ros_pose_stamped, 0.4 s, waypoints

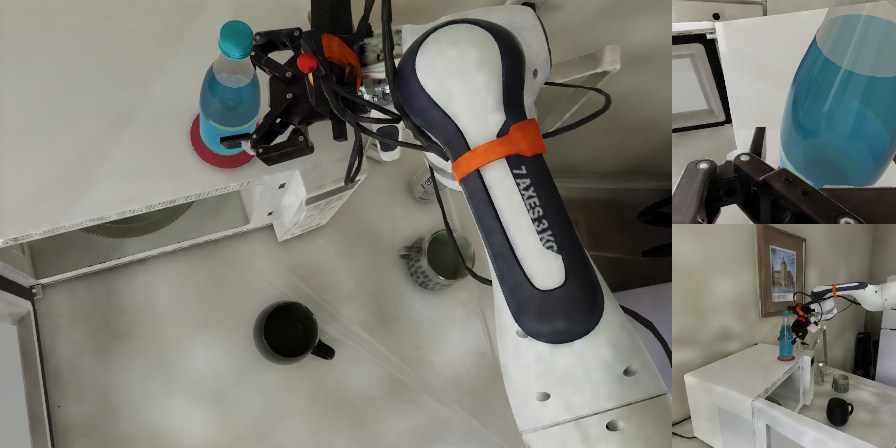R 745 175 396, 1 86 -51, 100 -1 0, 88. Camera 454 196 982, 24 -23 -94, -6 -97 23
pose: {position: {x: 0.7446, y: 0.1752, z: 0.3958}, orientation: {x: -0.616, y: -0.612, z: -0.353, w: 0.349}}
gripper: {position: 0.0878}

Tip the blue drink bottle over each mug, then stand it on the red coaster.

pose: {position: {x: 0.7434, y: 0.1212, z: 0.4288}, orientation: {x: -0.614, y: -0.611, z: -0.353, w: 0.353}}
